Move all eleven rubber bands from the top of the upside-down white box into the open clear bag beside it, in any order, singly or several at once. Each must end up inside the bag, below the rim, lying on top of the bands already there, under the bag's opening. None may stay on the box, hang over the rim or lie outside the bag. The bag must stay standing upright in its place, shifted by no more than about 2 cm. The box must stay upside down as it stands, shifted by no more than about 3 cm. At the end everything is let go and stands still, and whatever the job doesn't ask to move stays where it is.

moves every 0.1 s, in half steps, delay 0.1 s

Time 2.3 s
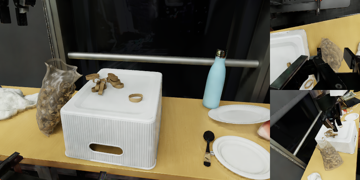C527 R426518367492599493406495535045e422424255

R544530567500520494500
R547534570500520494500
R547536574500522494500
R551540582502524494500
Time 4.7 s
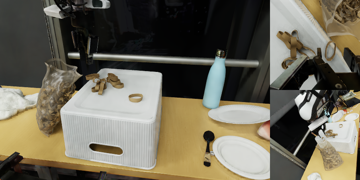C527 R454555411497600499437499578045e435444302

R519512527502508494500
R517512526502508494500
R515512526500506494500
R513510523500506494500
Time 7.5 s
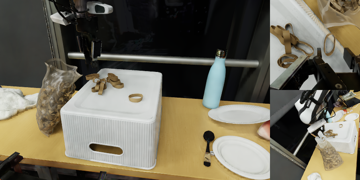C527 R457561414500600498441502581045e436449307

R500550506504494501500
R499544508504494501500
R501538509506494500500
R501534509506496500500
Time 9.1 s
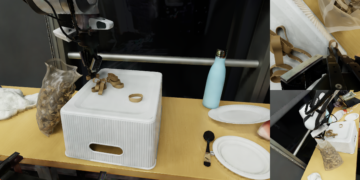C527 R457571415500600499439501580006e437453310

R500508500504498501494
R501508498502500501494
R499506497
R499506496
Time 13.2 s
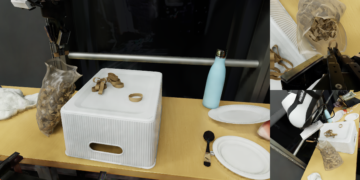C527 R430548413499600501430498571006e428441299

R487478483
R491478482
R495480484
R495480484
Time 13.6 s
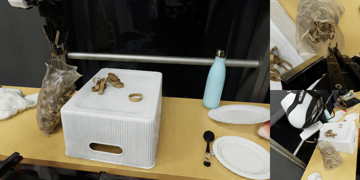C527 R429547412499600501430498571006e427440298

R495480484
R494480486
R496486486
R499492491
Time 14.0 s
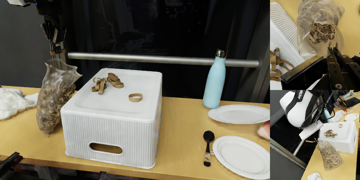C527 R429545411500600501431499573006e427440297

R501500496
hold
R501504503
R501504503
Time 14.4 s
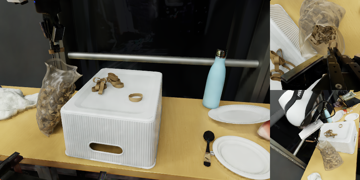C527 R429544410500600500431500573006e427439297

R501502504
R501502504
R501502504
R501502504
R501502504
R501502504
R501532504500496500495
R499562504
R499576504
R494586506
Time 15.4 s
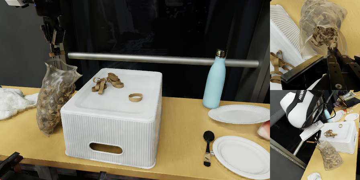C527 R429550409500600498431501573006e427440298

R490582505
R488570505504496501495
R490552505
R488538505
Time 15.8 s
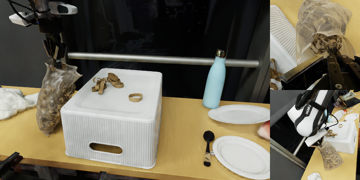C527 R428561409499600497431502572006e427444302

R488530505506498500495
R487526502506498500495
R487524500
R489522501
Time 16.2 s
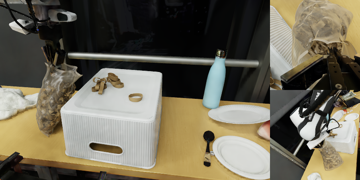C527 R426565408499600498430501571006e427445304

R493516502
R492516504
R491516503
R491516503
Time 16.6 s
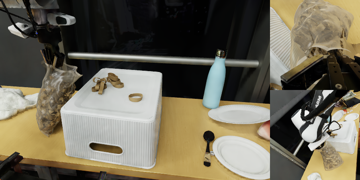C527 R425568408499600498430501571006e427445304

R492512504504500499526
R494508504504500499526
R496506505504500499525
R498504506504500499515
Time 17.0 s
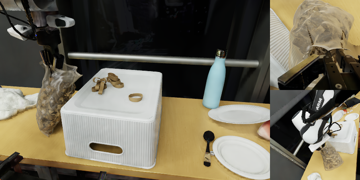C527 R425569408499600498429501571026e427446304

R498504506504500499506
R497504503
R497502501
hold
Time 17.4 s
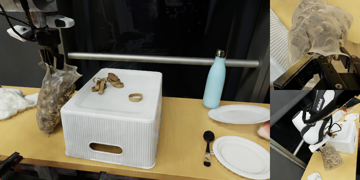C527 R424569408499600499429500571031e427446304

hold
hold
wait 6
R504478499
R508458501
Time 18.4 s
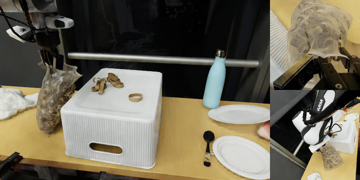C527 R424569408500600500429500571031e427445304

R513426500
R516398497
R540382481497510501521
R562376470496520501521
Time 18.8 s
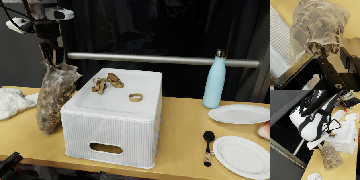C527 R426559409501600502430499572034e427442300

R579412456495526503519
R584452447496526505509
R582488440496526507500
R555506448496520507500
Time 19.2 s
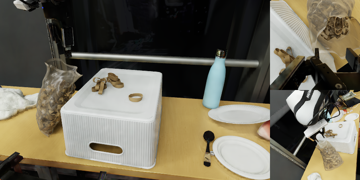C527 R441548405503600501440501580053e429437294

R550510451498518508500
R550508455499520508500
R562506453501522509500
R548502461501518509500
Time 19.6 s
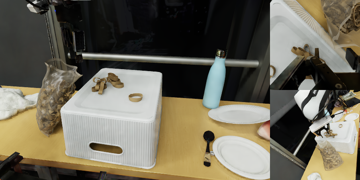C527 R451550398503600499447503585053e431436291

R552504462502518507500
R554506463502520507500
R564508460502522507500
R549506465504518508500
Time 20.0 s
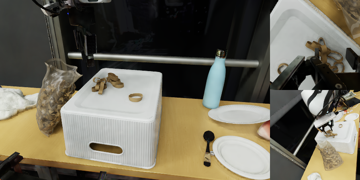C527 R462552393503600498455503589053e433435289

R553506467504518508500
R555506465504520508500
R565508462504522508500
R550506470504518508500
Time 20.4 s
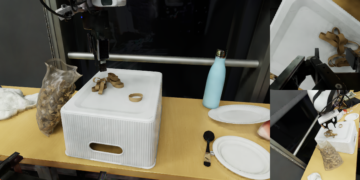C527 R473553388503600498464503593053e435434288

R552506469504518508500
R555506467504518508500
R562508465504520508500
R551506472504518508500
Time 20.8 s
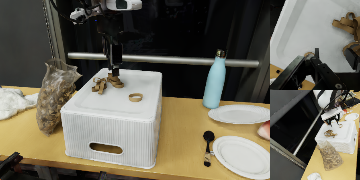C527 R483555383503600498472502596053e438434287

R545506477504516508500
R537508483504514506500
R532508487504512506500
R526508490503510505500
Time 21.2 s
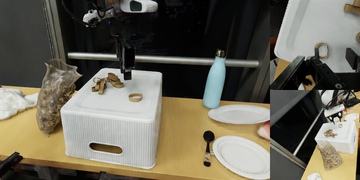C527 R491556378503600498479502598053e439434286

R521508492502510507500
R516508495504508508500
R513510498504508508500
R513510500502508507500
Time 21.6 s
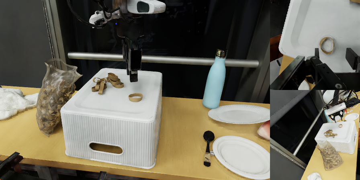C527 R495556376502600498483502599053e440434286

R513510500503506505500
R512510502503506505500
R510510503504506506500
R506508506504504506500
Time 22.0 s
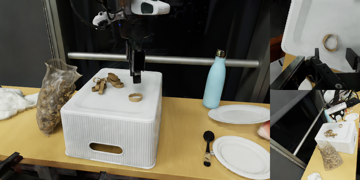C527 R497556375502600498485502599053e441435286

R502508507504504506500
R498508508502502507500
R495508509502502507500
R495506509502502507500
R495506509502502507500
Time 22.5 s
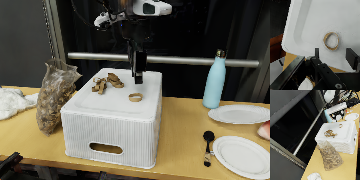C527 R498557375502600499486502599053e441435286

R498504508
R502502507
R502500507
R502498507
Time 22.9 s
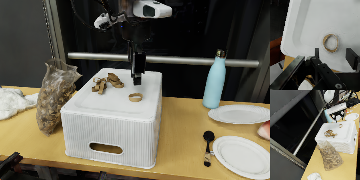C527 R498557375500600499487501599053e442435286

R501498504
hold
hold
R497500497
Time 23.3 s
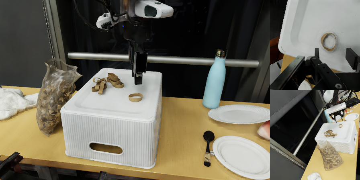C527 R498557376500600500486500599053e442435287

R497500497
hold
hold
hold
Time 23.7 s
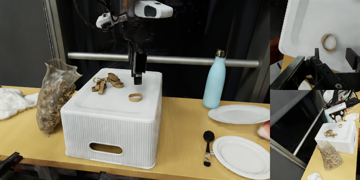C527 R498557376499600499486501599053e442436287

hold
R500526500501494498500
R501546503501490498500
R503562505503486499500
R504566508503486499500
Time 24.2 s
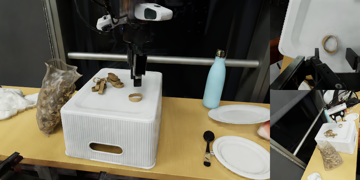C527 R497561376499600498482502598053e443437289

R504552508505490497500
R504540508505494497500
R504530508505498497500
R504526508
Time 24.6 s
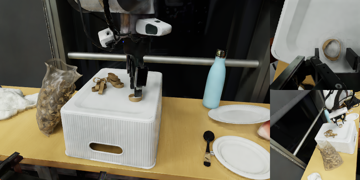C527 R497568376499600498479502598053e444439292

R504524506
R504522506
R504522506
R502522507
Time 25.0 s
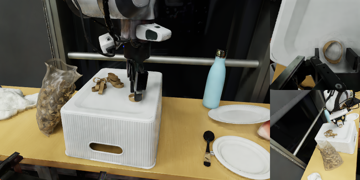C527 R497571376498600498479502598053e445440294

R502520507
R502516507505498497460
R504510506505498497460
R504506506505498497460
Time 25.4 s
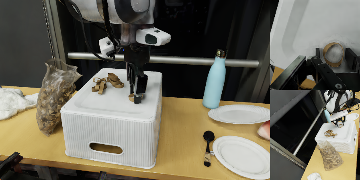C527 R497573376498600498478502598040e445441294

R505504504503500497460
R504506501503500497470
R504508499503500497480
R503508499503500497489
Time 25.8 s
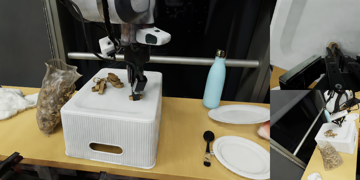C527 R498573377499600499478501598009e445441295

R503506499503500497491
R501506496501500498492
R499506496501500498492
R499506496
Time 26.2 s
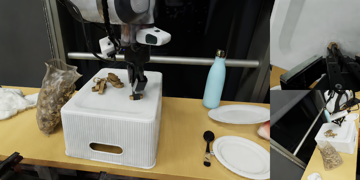C527 R498573377499600500478500598008e445441294

R499506496
R499506496
R500506494
R500506494
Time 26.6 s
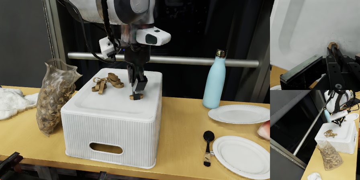C527 R498573377500600500478500598008e445441294

R498506493
R498506493
R498506493
R498506493
R498506493
R498506493
R498506493
R498506493
R498506493
R498506493
R498506493
R498506493
R498492493
R498478493
R497448495
R497418495
R490396497498484499492
R482384496496466501492
R466390502496452501492
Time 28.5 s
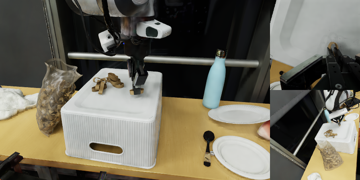C527 R498565379500600502473498596008e444438291

R453402508494446498492
R438424516494444498492
R429442519494442498492
R424456522492442498492
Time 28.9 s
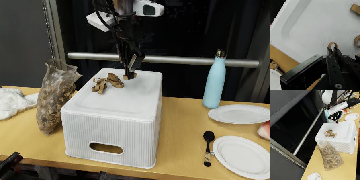C527 R490555382499600503448497585008e441435287

R424462522492442498492
R426464522493442496492
R427462523493442496492
R429460523493442496492
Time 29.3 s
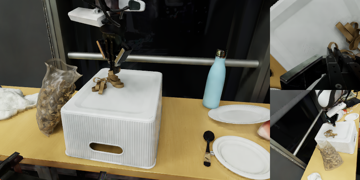C527 R478554387498600503426497567008e438434287

R429460523493442496492
R431460524493442496492
R431460524493442496492
R433462526493442496492
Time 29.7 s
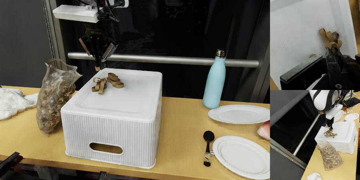C527 R466552392498600502410497543008e436434288

R433466531494442494492
R434470533496442494492
R437474538496442494492
R438480541494442494492
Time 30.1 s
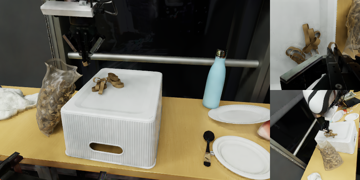C527 R455550397498600503401497515008e434435289

R441484546494442494492
R442486550494442494492
R441488552494442494493
R443492553494442494493
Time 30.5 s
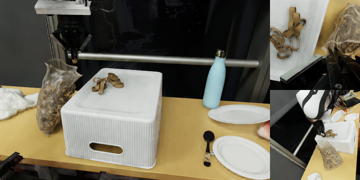C527 R444550403498600503401498486008e433437292

R443494553494444494493
R450510549494444494493
R456524545494442494493
R475544532494458494493
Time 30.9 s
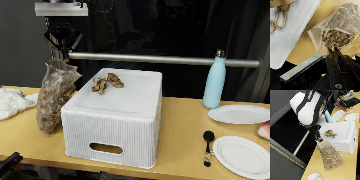C527 R435553410497600502409498459008e433441298

R491552522496476494492
R503550518498488493493
R507536517500494494493
R508524515501496492493
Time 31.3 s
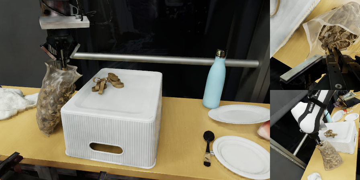C527 R432563411497600500413497451008e433445303

R508516513501496492493
R510510514501496492493
R508508513501498492493
R509506511500498494493
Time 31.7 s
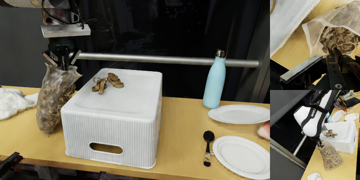C527 R432567411497600500413497450008e434447305

R509500511500498494493
R511500512501498492493
R511500512501498492493
R511500512501498492492
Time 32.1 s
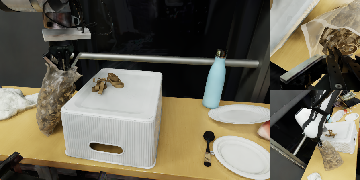C527 R432570411497600500414497450008e434448306

R511498512501498492536
R511494512501498492536
R513490513501498492534
R513486513501498492524
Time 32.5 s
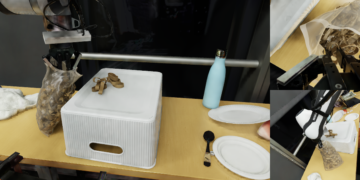C527 R432571411496600500414497450028e434448306

R513486511501498492515
R510486509500500494506
R504490506
R500494500
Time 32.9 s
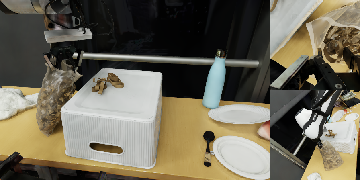C527 R434570413499600501414500448043e434448306

R499496496
R500498494
R500500494
hold
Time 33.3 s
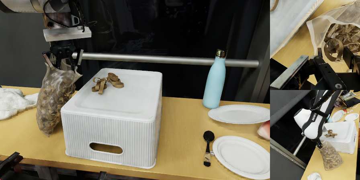C527 R434569413500600500414500449043e433449307

hold
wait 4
R499480497
R497460497
R494426492
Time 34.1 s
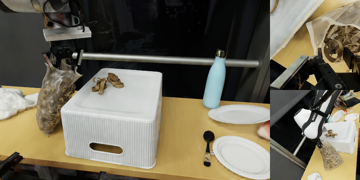C527 R434569413500600500414500450043e433448306

R491396489
R492396485500514500489
R491408482501530503489
R500432481501544504491
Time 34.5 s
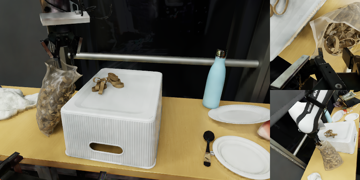C527 R435555412502600500411502454032e432444302

R509450478501550504500
R523468476500554506500
R531478474500554506500
R536490474500554506500
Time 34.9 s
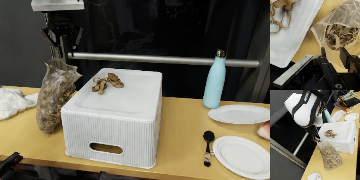C527 R439549411503600500402503479032e432441298

R536496472500556506500
R537502470500556506500
R535504469502556507500
R535506469502554507500
